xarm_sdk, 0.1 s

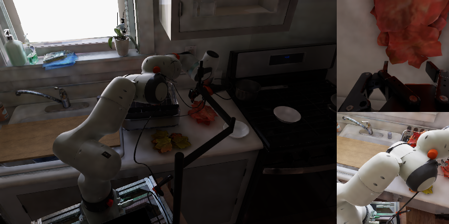R 400 -696 62, 23 3 -97, 1 100 4, 74. Camera -635 10 936, 71 -35 -61, -44 -90 1
arm.set_servo_cartesian([399.6, -696.0, 62.0, 177.8, 13.0, 179.0])
arm.set_gripper_position(721)

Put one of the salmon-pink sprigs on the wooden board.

arm.set_servo_cartesian([396.3, -698.5, 61.3, 178.4, 11.1, 177.7])
arm.set_gripper_position(724)
